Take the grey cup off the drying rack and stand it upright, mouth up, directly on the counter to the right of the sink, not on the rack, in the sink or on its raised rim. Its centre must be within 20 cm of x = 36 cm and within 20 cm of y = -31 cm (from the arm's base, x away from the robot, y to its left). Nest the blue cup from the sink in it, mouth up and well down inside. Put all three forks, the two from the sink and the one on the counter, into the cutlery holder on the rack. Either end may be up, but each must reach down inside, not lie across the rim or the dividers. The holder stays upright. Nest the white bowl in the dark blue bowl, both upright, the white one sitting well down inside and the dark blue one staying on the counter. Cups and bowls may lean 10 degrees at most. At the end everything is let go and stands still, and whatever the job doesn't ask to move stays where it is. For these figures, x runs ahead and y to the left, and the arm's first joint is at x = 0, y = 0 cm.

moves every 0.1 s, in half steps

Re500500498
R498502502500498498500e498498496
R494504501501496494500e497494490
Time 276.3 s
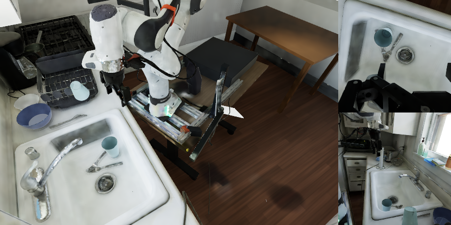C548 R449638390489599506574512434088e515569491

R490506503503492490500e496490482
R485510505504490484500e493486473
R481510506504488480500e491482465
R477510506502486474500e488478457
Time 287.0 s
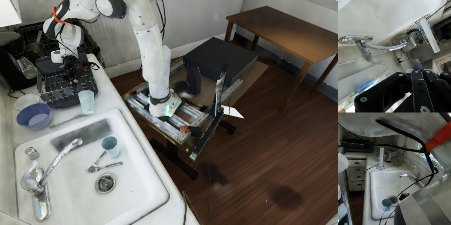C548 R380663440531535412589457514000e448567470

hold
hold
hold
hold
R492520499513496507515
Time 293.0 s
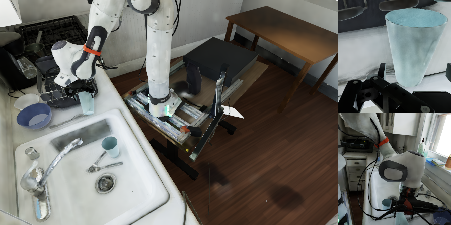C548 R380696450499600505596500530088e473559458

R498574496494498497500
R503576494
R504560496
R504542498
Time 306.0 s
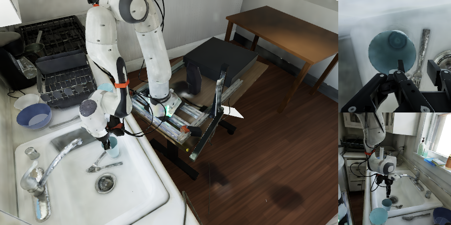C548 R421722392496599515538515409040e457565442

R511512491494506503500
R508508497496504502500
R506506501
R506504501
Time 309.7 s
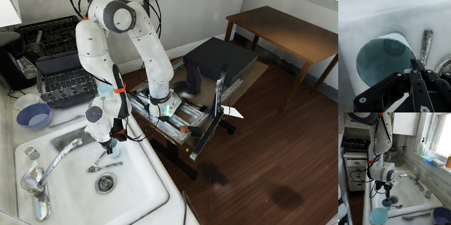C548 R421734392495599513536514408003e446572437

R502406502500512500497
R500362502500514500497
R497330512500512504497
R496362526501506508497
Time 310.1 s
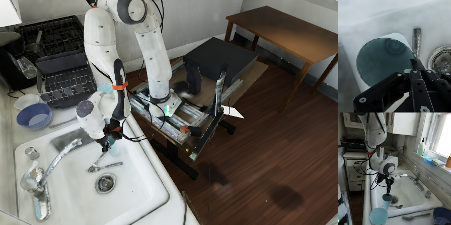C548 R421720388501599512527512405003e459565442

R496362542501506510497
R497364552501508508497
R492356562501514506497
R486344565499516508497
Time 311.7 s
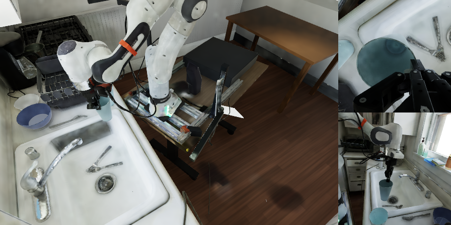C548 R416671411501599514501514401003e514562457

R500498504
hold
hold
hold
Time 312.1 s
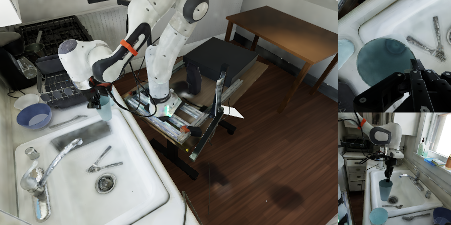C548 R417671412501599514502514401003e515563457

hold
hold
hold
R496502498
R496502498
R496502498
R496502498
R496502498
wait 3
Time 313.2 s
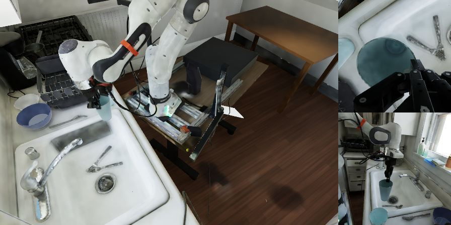C548 R416671412500599514502514401003e515563457

hold
hold
hold
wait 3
R493462531500504502498
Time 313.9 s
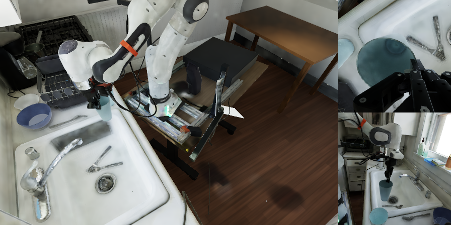C548 R416671412500599514502514401003e516563457

R488426563502506502498
R483394593502510502498
R483374611504508502498
R487378619504508502498
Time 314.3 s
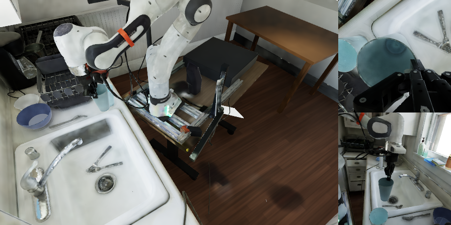C548 R412659422501599512495512401003e521565458

R488392621506506503498
R489426617506508501498
R487456613506512501498
R489478597504512498498
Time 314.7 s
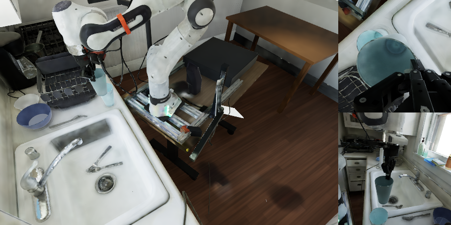C548 R409648438499599512489512401003e526568457

R489500593504512496498
R489516593502512496498
R493520576504508496498
R492522560502506498498
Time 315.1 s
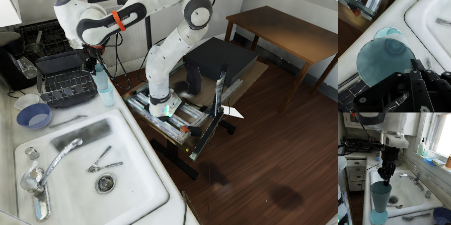C548 R407649450501599512481512403003e525568455

R492520543
R495514534
R495512528504500500498
R498538522
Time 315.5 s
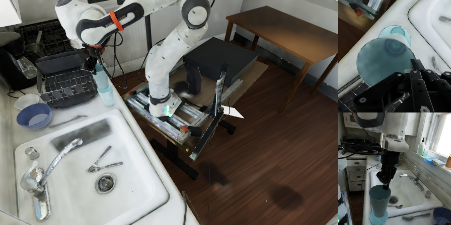C548 R406651454502599511479511403003e523567454

R500566518
R503586514
R505598513504496498498
R505602509506496499498
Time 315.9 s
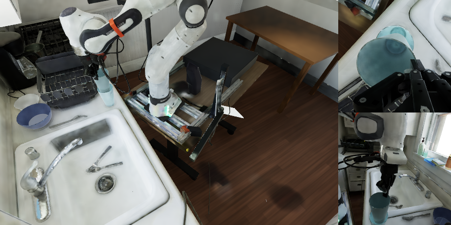C548 R405662455501599511479511403003e521566454

R503598508
R503598506
R503598506
R504580504
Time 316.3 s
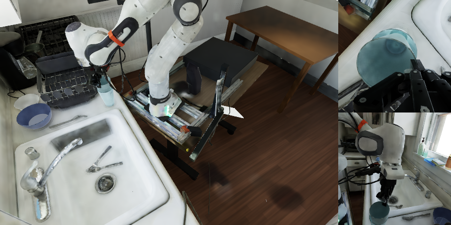C548 R405676455501599512481512403003e515563453

R506562503
R504538502
R502522502
R502512502
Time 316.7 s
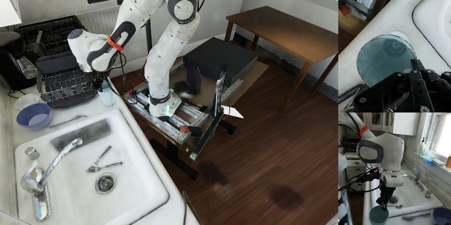C548 R405682455502599512481512403003e510562453

R504508502
R504508502502502502528
R504506502502502502528
R504506502502502500525
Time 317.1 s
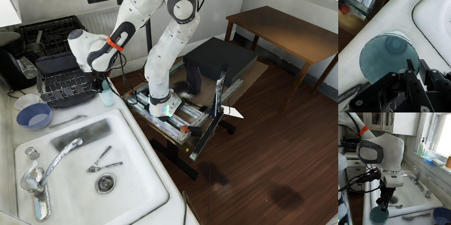C548 R405682455502599512481512403020e510561453

R506506503502502500515
R506506503502502500505
R504504502
hold
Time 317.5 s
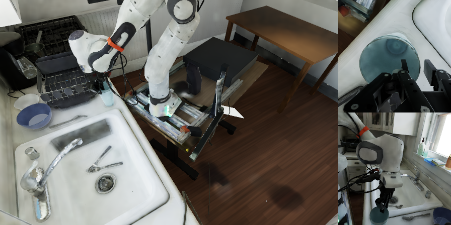C548 R406683455502599512480513403031e510561453

hold
hold
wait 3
R495460493
R487424487502496502500
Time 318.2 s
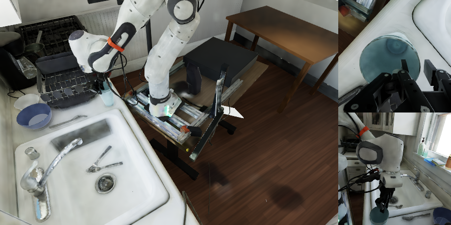C548 R405682455501599513480513403031e510562452

R462418476498486504500
R439424468493476505500
R437446466491472505500
R432476457488466503500
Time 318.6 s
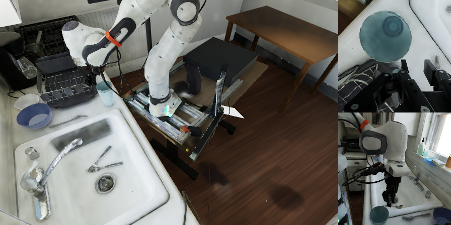C548 R398672453495599513485512402031e513563452

R422498450486462503500
R424510451484466500500
R423528446484464498500
R419540442484464496500
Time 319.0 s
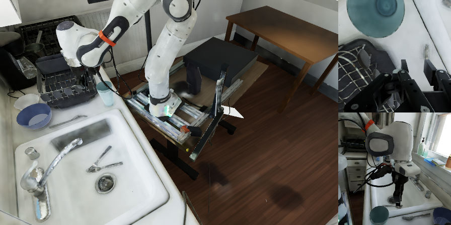C548 R388672448489599508502509400031e504560454

R425542443486464495500
R425552441488464495500
R423556440488464495500
R425558443488464495500
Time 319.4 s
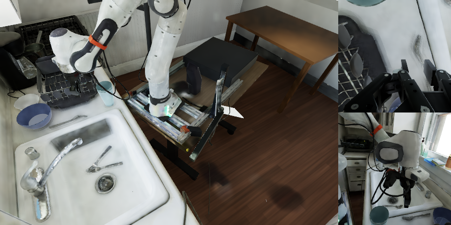C548 R378678442488599504518506402031e490558455

R425564443490464495500
R425566443490464497500
R429566445490466497500
R444552457492474497500
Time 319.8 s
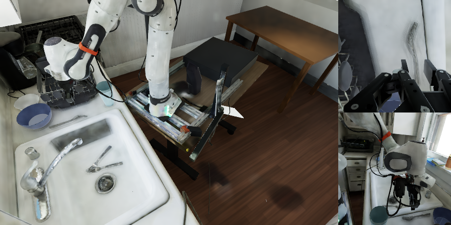C548 R370687435487599499533504406031e476558455

R449546461492476497500
R455538466494478497500
R459534466494480497500
R463530468494482497500
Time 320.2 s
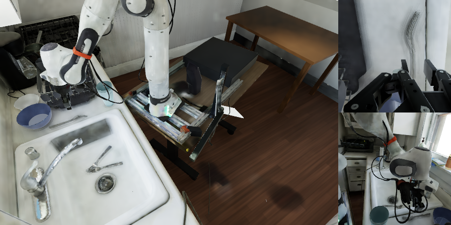C548 R365692432487599497541502409031e467560455

R468528473496484498500
R472524475496486498500
R476522478496488498500
R476520480496488498500
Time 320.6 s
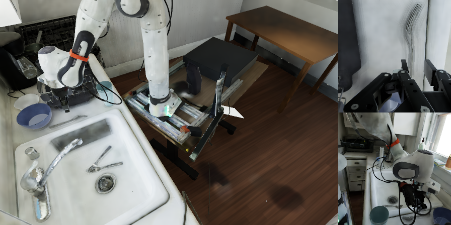C548 R362694430488599495546501411031e462561455

R478520480496488498500
R478518482496490498500
R482516482496492500500
R485512485498494500500
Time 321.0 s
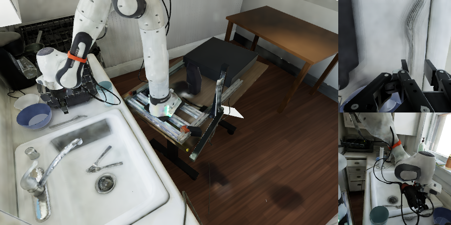C548 R360696429488599494548501412031e459562455

R489510487498494498500
R493506489498494498500
R493506491498494498500
R493506491498494498500
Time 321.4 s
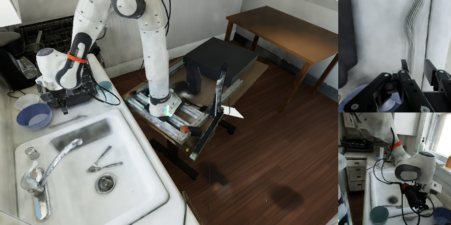C548 R359696428488599494549501413031e458562455

R495506491
R497506494
R498504498
hold
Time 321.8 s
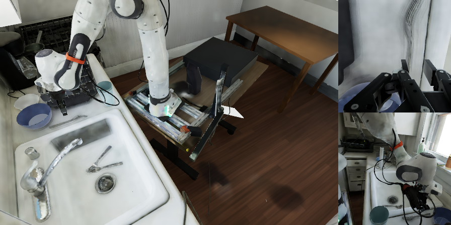C548 R359697427488599493551500414031e457563455

hold
R504496502
R504496500
R504496500
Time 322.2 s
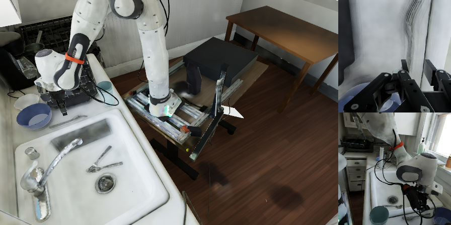C548 R358697427489599493551500414031e457563455

R504496500
R504496502
R504496502
R502496502
R502496502
R502496502
R502496502
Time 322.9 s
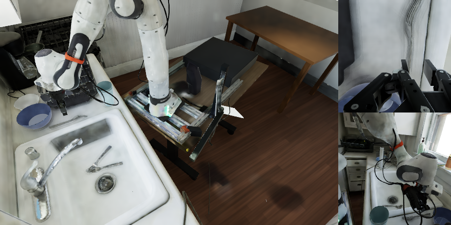C548 R359697427489599493551500414031e457563455

hold
hold
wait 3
R504532498
R504562498
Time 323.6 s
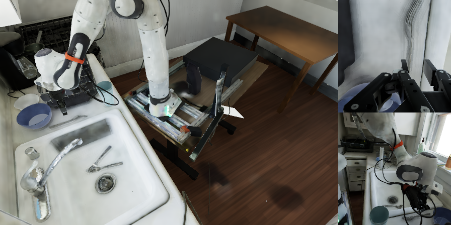C548 R359697427489599493550499414031e456563455

R502578496
R497596494
R493604493
R489588493
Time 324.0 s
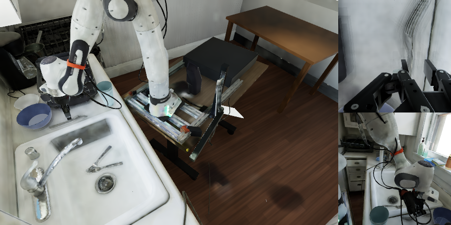C548 R361708427491599493551498414031e450566455

R488570495
R487546493
R485528493
R483518492
